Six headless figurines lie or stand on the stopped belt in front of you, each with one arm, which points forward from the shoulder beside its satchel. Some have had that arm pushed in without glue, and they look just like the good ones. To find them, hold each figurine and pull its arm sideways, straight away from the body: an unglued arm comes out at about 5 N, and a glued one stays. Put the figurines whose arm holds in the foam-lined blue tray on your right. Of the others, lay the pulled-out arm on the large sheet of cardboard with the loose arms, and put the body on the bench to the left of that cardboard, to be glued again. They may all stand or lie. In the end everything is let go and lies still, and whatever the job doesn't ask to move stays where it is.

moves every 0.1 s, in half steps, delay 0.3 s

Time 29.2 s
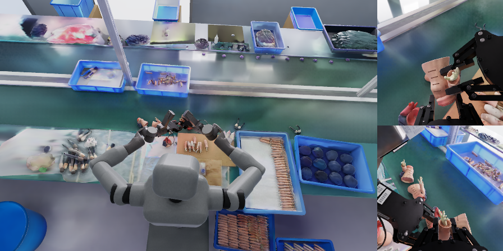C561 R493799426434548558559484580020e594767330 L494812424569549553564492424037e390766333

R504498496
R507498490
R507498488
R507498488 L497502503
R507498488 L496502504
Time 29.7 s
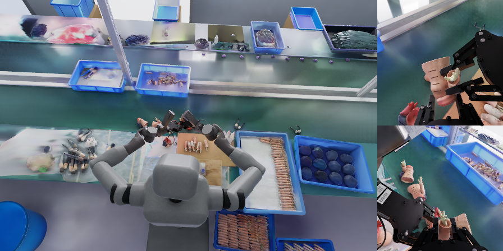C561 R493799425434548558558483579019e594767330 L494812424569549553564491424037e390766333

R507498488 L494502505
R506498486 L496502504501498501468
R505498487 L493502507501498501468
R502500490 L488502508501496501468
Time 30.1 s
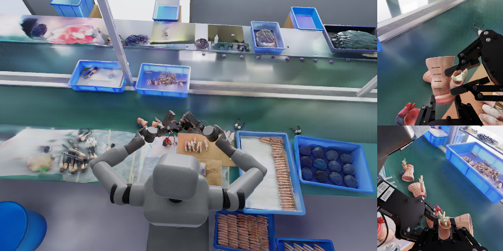C561 R495798423435548559559483579018e596766328 L495812423570549552564491423033e390767333

R499500493 L487502509
R497500494 L485502511
R497500494 L487502512
R497500494 L487502512
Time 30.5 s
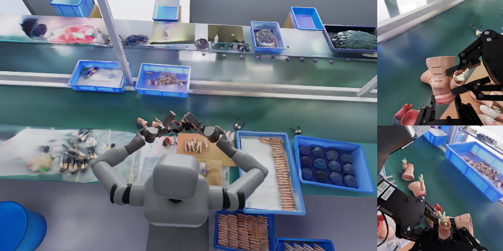C561 R496798422435548559559483579018e597766327 L496812422570549552563491423033e390767333

R497500494 L485502511
R497500494 L485502511
R497500494 L487502512
R497498494 L487502512
R497498494 L487502512
R497498494 L487502512
R497498494 L487502512
R497498494 L487502512
R499498490 L487502512
R502498487 L487502512
R502498484 L485502511
R501500483 L483504514
R498500486 L481504515
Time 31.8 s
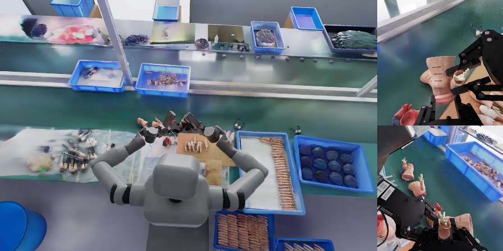C561 R496798422435548559559482579018e597766327 L496812422570549552563491423032e390767333

R496500487 L480504516501494504490
R495500489 L480504516501494504490
R493500490 L480504516501494504490
R495498491 L481502518503494503490
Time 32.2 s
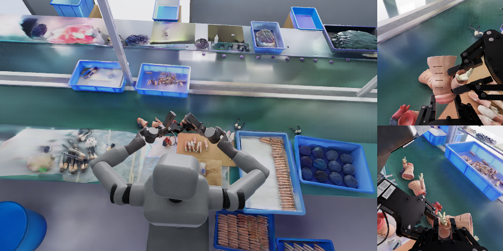C561 R497798421435548560559482579018e598766326 L496812421571549551562490423032e390767333

R495498491 L481502518
R495498491 L481502518
R493500490 L480502516
R493500490 L480502516
R493500490 L480502516
R493500490 L480502516
R493500490 L480502516
R493500490 L480504516
R490500495 L480504516
R489500502 L480502516
R486500508 L481502515500496503538
R487500509 L485502514500496503538
R491500505 L491500508501498501533
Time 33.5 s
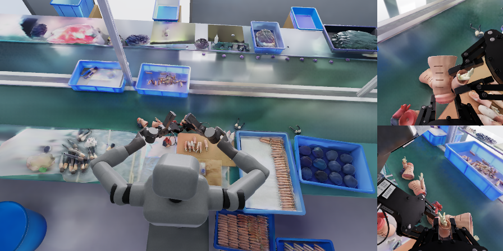C561 R497798422435548559559483579018e598766326 L496812422570549552563491423032e390767333

R496500501 L509496495501502499513
R512496507 L492484480
R526492516499502501490 L471476469
R545472516498508504490 L454468466
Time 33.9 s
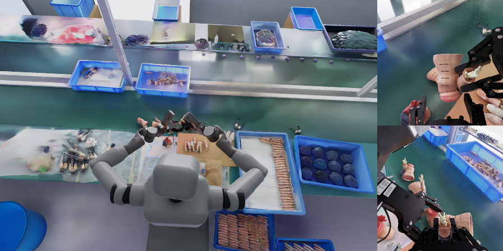C561 R495798423435548559559483579018e597766328 L493813424568550554566492425068e389766333

R548452504498510507490 L452466463
R548442496501512507490 L452466460
R546440490500512508490 L453466459
R544442486498512507490 L456468462
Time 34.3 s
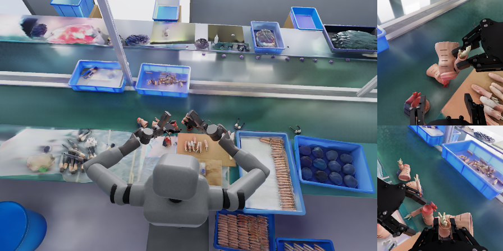C561 R501795425436548560561486578018e599764326 L487807419568549554565492424069e383763328

R547442489498514507490e524496467 L459470465
R550448486500514508490e524498461 L468476472
R556454483500516511490 L475480477
R563466482497518511490 L488490487
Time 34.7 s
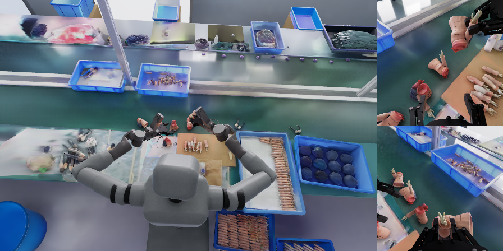C561 R511784423439545565569489572018e605761321 L477801412568550554565492425069e374756320

R566472482497518511490 L497498494
R568478482498518510490 L503500497
R570482481498520510490
R571488480497520511490
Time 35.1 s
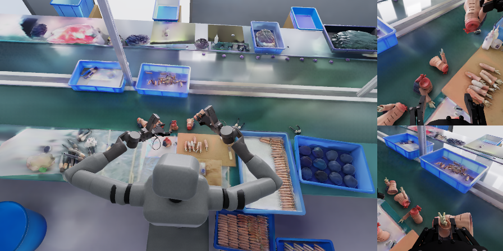C561 R523775421444541572578496563018e611759312 L473797408568550554565493425069e371752316

R570494478497520511490
R571498480495520510490e524462444
R570502478495520510490e522454447
R571504480497520511490
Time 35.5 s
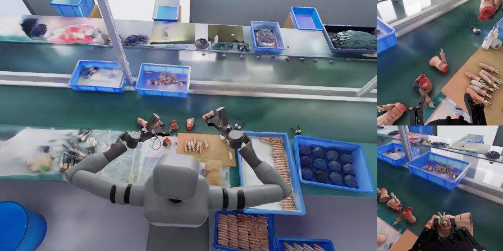C561 R537771418452538579586504551018e617753301 L473797408568550554565492424069e371752316

R571510480495520510490
R571512480497520508490
R570512478497520508490
R570518478494520508490
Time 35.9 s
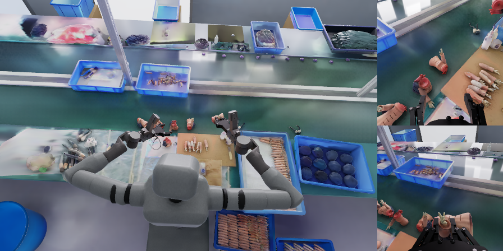C561 R552771414461536585592513537018e622742291 L473797408568550554565492424069e371752316

R570520478494518508490
R570522478495518510490
R570524478495520510490
R569526480495520510490
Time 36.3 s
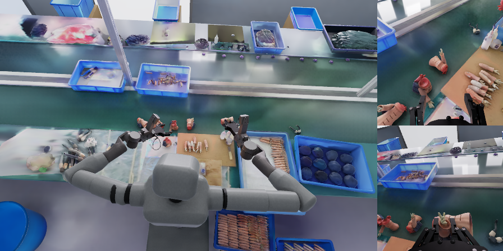C561 R566772411471534590595522522018e623723286 L473797408568550554565492424069e371752316

R567524481495518510490
R567530484495518510490
R567534484498518510490
R561540484498518510490
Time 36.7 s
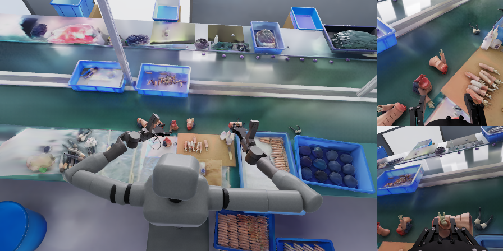C561 R580777407481535592595530508018e622712284 L473797408568550554565492424069e371752316

R560546485497516508490
R551552488497514508490
R547560489497514508490
R540562487497512508490
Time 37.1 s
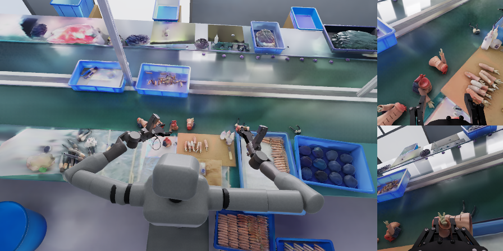C561 R593783404491535593593537496018e621711284 L473797408568550554565492424069e371752316

R540564487497512508490
R539566489498512507490
R534564490498510507490
R519542494498506504490
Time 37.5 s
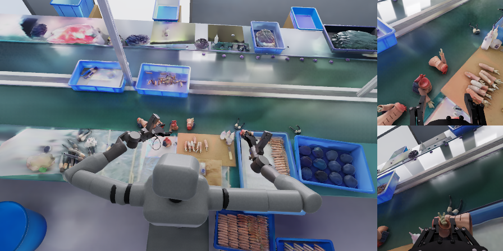C561 R603794402497536593590541486018e622716285 L473797408568550554565492424069e371752316

R513536496
R509536497499502501490
R507540496
R504530499500502503490
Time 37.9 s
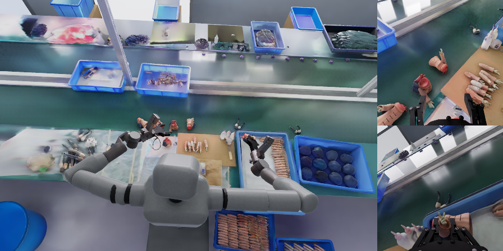C561 R609805400502537593588544481018e623723286 L473797408568550554565492424069e371752316

R501526499
R499520499
R499518499
R499516499
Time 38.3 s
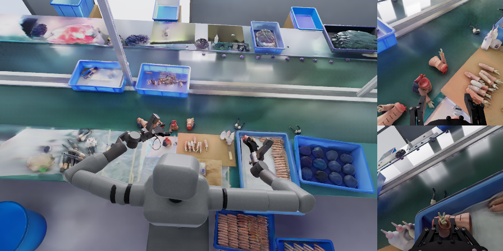C561 R610812400503537593587545479018e623728286 L473797408568550554565492424069e371752316

R499514499
R500514500
R500512500
R499508499
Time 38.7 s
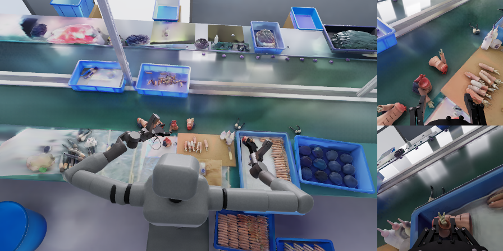C561 R610815400503537593587545479018e623731286 L473797408568550554565492424069e371752316

R497504500
hold
hold
hold
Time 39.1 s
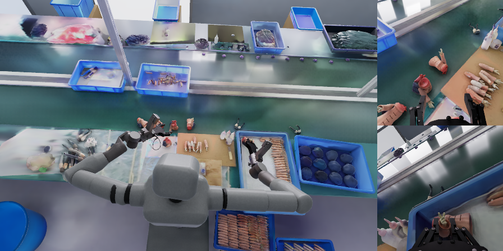C561 R610816400503537593587545479018e623733287 L473797408568550554565492424069e371752316

hold
R500500500500500500528 L480506505501498504500
R500498500500500500528 L461512511504496507500
R500498500500500500524 L440520518507494510500
R500500500500500500507 L431526520507492513500
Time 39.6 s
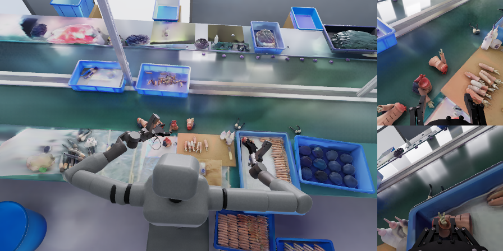C561 R610817400503537593587545479020e623733287 L473797408568550554565492424069e370751315

L426530520505490514500
L427528522507490513500
R498492483 L426528520508490514500
R498486466 L426528520508492514500
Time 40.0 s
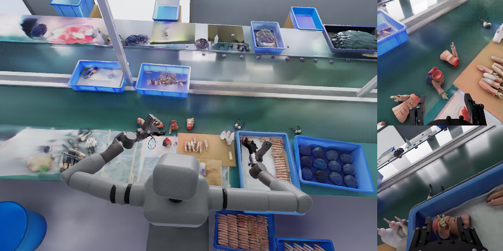C561 R610817400503537593587545479045e623733287 L462800411563551559568500427069e369749312

R493482449497498497500 L426528520507492513500
R488480443497496497500 L426528520505490514500
R467478456495488491500 L426528520505490514475
R451478472493482484500 L426526520507492513475
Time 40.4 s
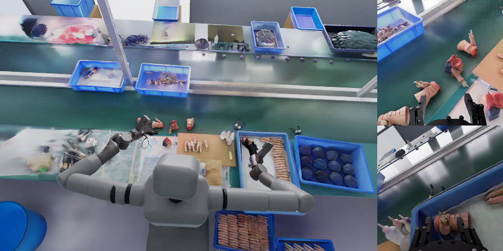C561 R610814396503537593587545479045e623728286 L449805416555553565572511431069e367746309

R439476491493480484500 L424526519507492513484
R439476502493480484500 L426526517507490513500e499506487
R437474509496478484500 L427526519508490514500e500508489
R437476509496478484500 L429526520507490513500
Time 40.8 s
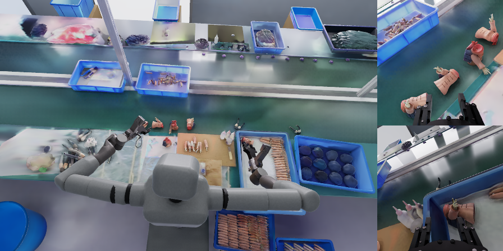C561 R602809389497540592592538487045e623718286 L435809420547554571574520436046e366745307

R437476509495478483500 L437524518505492511500
R437474512495478483500 L443520515505494511500
R436472513496478484500 L456518511505494509500
R437472512496478484500 L464514509503496506500
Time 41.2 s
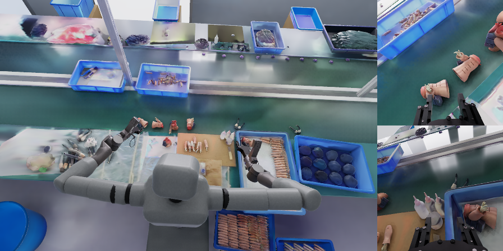C561 R588805390487545588597524502045e622714286 L420814424536553576575531442045e366746306

R437472512495478483500 L483510502
R442472514496480484500 L491504503
R460478510500488492500
R469484507499490493500
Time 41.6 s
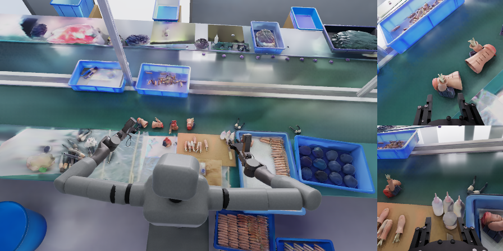C561 R577801391480550584598514515045e622713286 L414816426533553578576535445045e366746305

R467488506497488491500
R467482509500490492500
R473488506500492494500
R477490505499492496500
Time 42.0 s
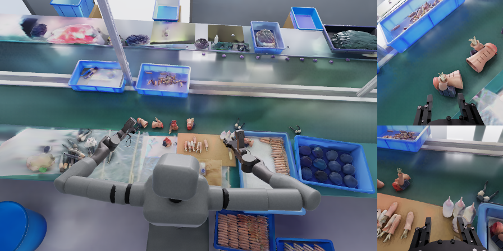C561 R569798393476554581597507524045e622714286 L414817426532553578575535445045e366746306

R481492504499494496500
R484490504500496497500
R486492502500496497500
R487492504500494497500
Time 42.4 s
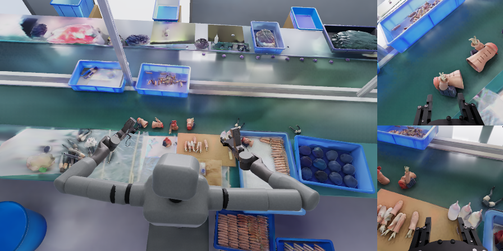C561 R564796394474556578595502530045e623717286 L413817426532553578575536445045e366746306

R484492504500494497500
R490494504
R497496503
hold
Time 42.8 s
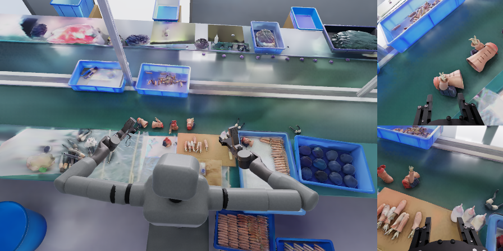C561 R561795394472557577594501533045e623719287 L413817426532553578575536445045e366746306

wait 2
L507514513
L512528527
L517536536500498500500
L517534542
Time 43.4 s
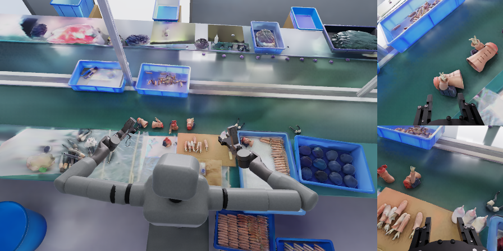C561 R561794394472557577594500534045e623720287 L413817427532553578575536445045e366747306

L514528539
L513522534
L508516526
L508512520
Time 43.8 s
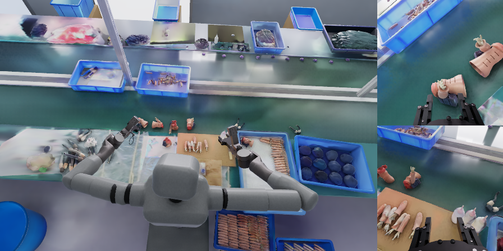C561 R561794395472557577594500534045e623720287 L417824434531553579575536445045e370754312

L502506511500500500460
L501500504501500499460
L500498500501500499467
L500500500500500500481
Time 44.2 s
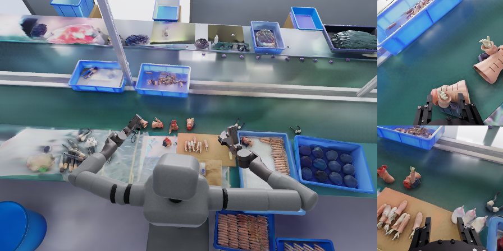C561 R561794395472557577594500534045e623720287 L418827438531553579576536445039e373758316

L499500499500498500481
L500500500500498500481
hold
hold
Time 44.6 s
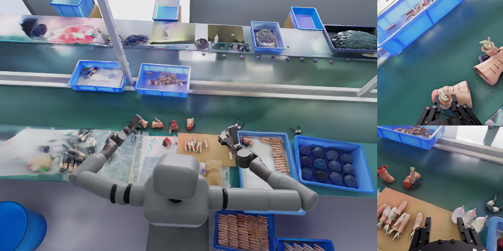C561 R561794395472557577594500534045e623720287 L418827439531553579576536446020e374758316

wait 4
L500480494
L499460487
L504450469500514500490
L514454451501526501490
L516464441501532501490
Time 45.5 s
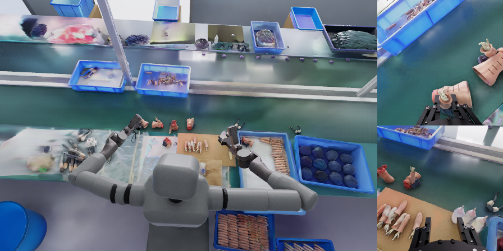C561 R561794395472557577594500534045e623720287 L419825438531553579576536446020e373757315

L521476434500534500490
L519486433500536503490
L521488431500538503490
L521490431499538501490
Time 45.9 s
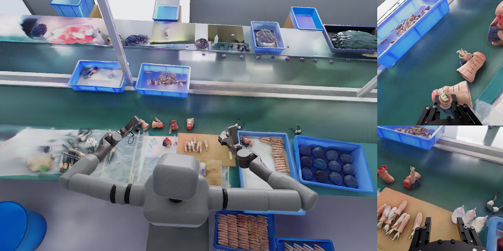C561 R561794395472557577594500534045e623720287 L423816428546552572565535433020e368749309

L519490433500538500490
L508496462501522501490
L502508468500516503490
L510514458499522501490
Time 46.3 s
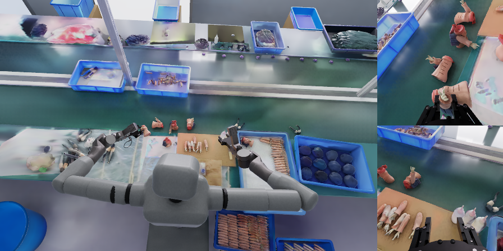C561 R561794395472557577594500534045e623720287 L429813414564552556543536417020e365744305

L508518459499522501490e502510496
L502524479500512500490e503516497
L500526494
L499526499
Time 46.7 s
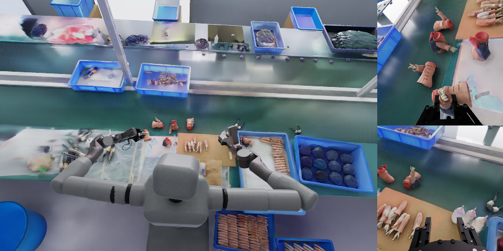C561 R561794395472557577594500534045e623720287 L431814405572553545530536411020e365743304

L499520499
L500518497
L499516496
L500516497
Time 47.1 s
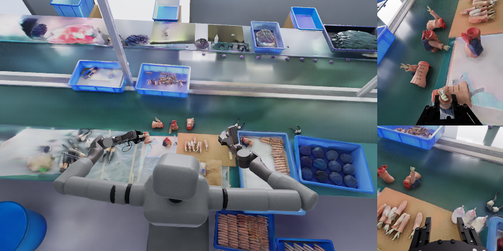C561 R561794395472557577594500534045e623720287 L432818404573552543527536411020e366746305

L499516499
L499516499
L499510499
L499506499
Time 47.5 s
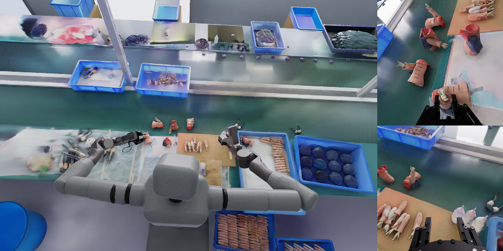C561 R561794395472557577594500534045e623720287 L432821404573552543527536411020e366747305

hold
hold
L499502499500502503516
L499502499500502503516
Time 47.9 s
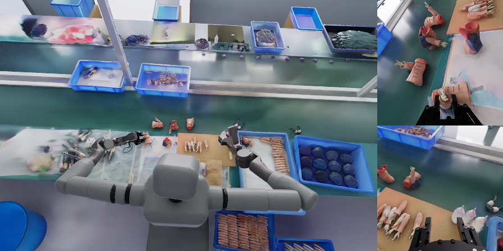C561 R561794395472557577594500534045e623720287 L432823404573552543527536411020e366748306

L500500500500500500514
hold
hold
hold
hold
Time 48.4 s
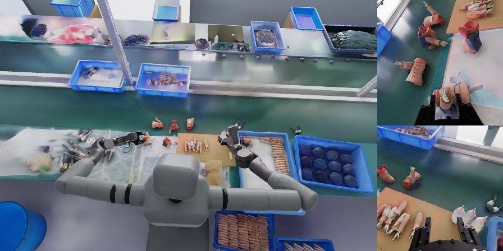C561 R561794395472557577594500534045e623720287 L432823404573553543526536411034e366747305

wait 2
L489484494
L481470488
L474452486
L474442486
L476434489
L483430494
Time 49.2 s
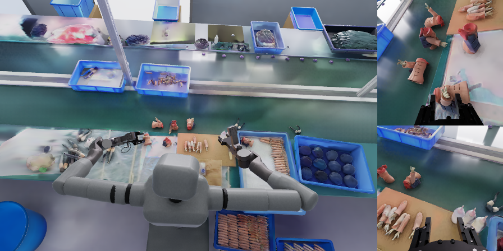C561 R561794395472557577594500534045e623720287 L429819402573553543527536410034e365744304

L489430497501500501535
L490432498501500501535
L494440500501500501524
L494446500501500501506
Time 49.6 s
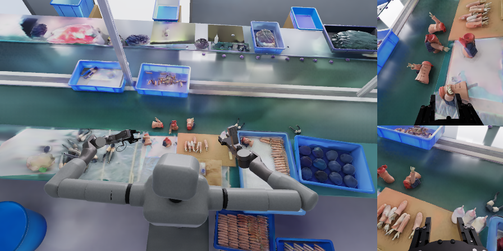C561 R561794395472557577594500534045e623720287 L425807400574553542527535410040e363736299

L497468500
L499488501
hold
hold
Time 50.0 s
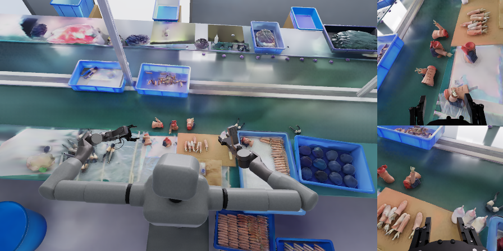C561 R561794395472557577594500534045e623720287 L424796399573553543527535410069e362730296

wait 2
L501504499500490497500
L506510497499478496500
L513524485495472494500
L518528481493468493500
L518530478492466491500
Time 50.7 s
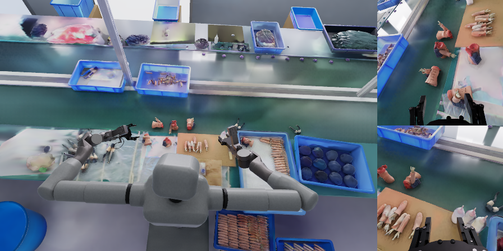C561 R561794395472557577594500534045e623720287 L424795400571552547532536412069e362728295

L518530478492466491500
L518530481492466491500
L520528481493466490500
L520528481493466490500
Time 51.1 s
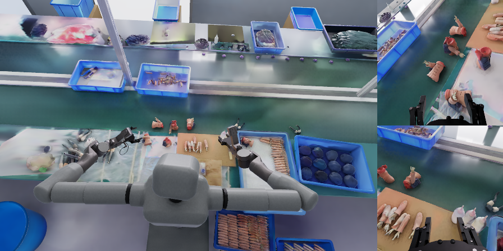C561 R561794395472557577594500534045e623720287 L426799399560550563555531423069e362724292

L522530479493466490500
L523528481493466490500
L525528480493468490500
L525528482493468490500
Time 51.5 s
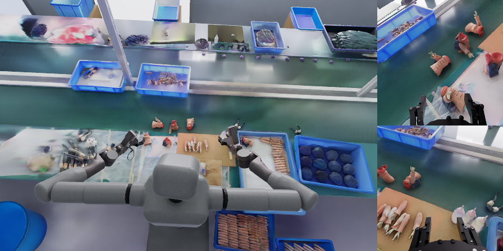C561 R561794395472557577594500534045e623720287 L428804397544549575575525439069e362725292

L525528482492466488500
L525526482493466490500
L525526482493466490500
L526528484495466489500
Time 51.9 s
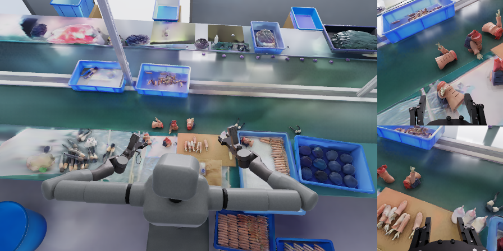C561 R561794395472557577594500534045e623720287 L431809394526549583590518461069e363733296

L526528484495466489500
L526528484493466487500
L523526487495466489500
L522526488495468491500e547592506
